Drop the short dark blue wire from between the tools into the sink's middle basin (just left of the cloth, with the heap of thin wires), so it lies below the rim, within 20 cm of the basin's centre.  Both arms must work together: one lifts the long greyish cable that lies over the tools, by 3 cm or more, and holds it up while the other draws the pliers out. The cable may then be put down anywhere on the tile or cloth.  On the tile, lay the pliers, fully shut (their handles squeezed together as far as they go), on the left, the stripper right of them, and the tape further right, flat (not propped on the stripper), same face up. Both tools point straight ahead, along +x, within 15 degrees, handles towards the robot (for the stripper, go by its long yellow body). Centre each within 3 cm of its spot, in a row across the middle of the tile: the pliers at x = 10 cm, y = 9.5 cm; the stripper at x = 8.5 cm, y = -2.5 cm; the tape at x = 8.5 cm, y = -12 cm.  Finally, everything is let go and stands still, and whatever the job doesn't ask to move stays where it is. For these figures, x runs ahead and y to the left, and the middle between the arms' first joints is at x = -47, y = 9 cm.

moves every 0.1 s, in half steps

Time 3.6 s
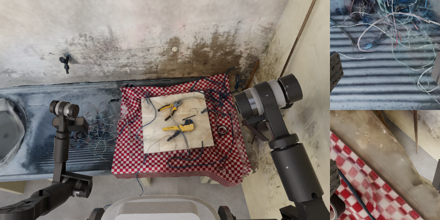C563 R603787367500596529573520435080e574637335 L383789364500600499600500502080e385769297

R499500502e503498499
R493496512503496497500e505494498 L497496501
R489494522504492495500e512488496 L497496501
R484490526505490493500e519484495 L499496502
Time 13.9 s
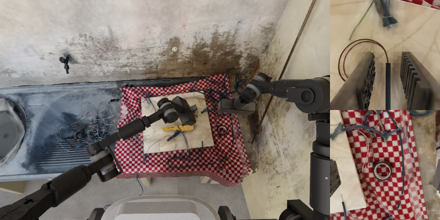C563 R573760379503597523599500488080e601619323 L535791391556581519536498407022e427739324

L500502500501500498495
L498502499500500500492
L500500500500500500492
L500500500500500500493
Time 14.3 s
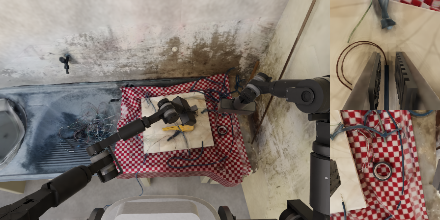C563 R573760379503597523599500488080e601619323 L535791391556580520536498407012e427739323

L500500500500500500495
hold
hold
hold
hold
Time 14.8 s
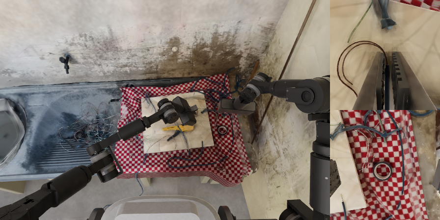C563 R573760379503597523599500488080e601619323 L535791391556580520536498407007e427739323

L500494500500500500495
L500488500500500500495
L500482500
L500478500
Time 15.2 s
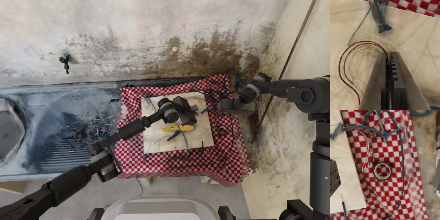C563 R573760379503597523599500488080e601619323 L536790391556580519535498406004e427739323

L502474501
L501474503500500500506
L497474501
L496474500
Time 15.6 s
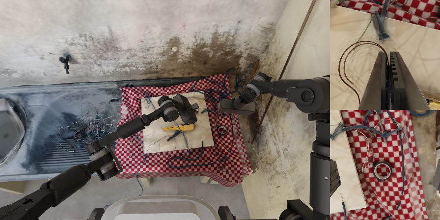C563 R573760379503597523599500488080e601619323 L536784390556581519535498406004e426737325

L491476501
L490476503
L493486502
L497496501
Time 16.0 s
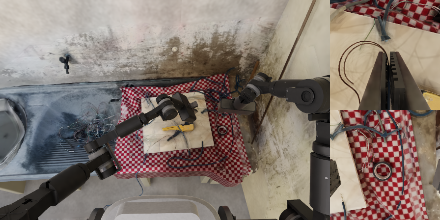C563 R573760379503597523599500488080e601619323 L534780390556580519535498406004e425737326

hold
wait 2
L494496504e498502499
L479488515502498501500e495508496
L453478531504494501500e490516494
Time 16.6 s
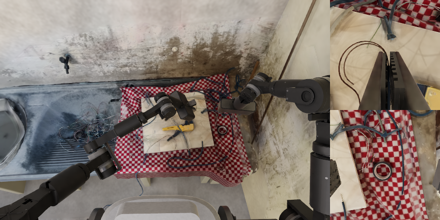C563 R573760379503597523599500488080e601619323 L531778393555581521536499407004e424738325

L426468546506492502500e482522491
L395464560505490504500e479526488
L360466568504484506500e477532482
L329470569502478505500e474538479
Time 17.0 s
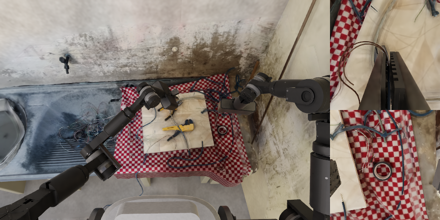C563 R573760379503597523599500488080e601619323 L505771406549582529545505411004e420744322

L296482562501474509500e472540474
L269494547498470512500e472540472
L251508523491466512500e473538470
L240520495487462510500e474540466
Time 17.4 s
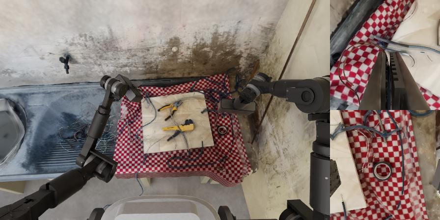C563 R573760379503597523599500488080e601619323 L455770413533587535563507423004e414752317

L247530466485462511500e479538466
L259538436481462510500e482534465
L290540416480464507500e483530467
L325536408481468505500e486526471
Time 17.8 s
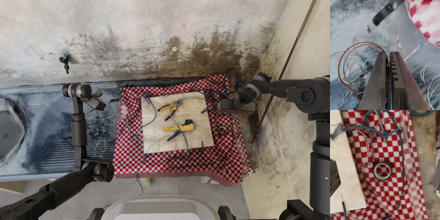C563 R573760379503597523599500488080e601619323 L406778399518594529581503441004e410758310

L361530411483474504500e490520477
L405524431487480501500e494514483
L448514458491488501500e495508490
L481504484e497504497
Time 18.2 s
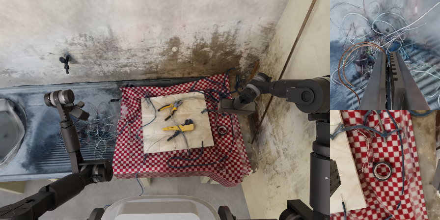C563 R573760379503597523599500488080e601619323 L388782387513597522587500451004e409761307

L497500497
hold
hold
hold
L500502500500500500540
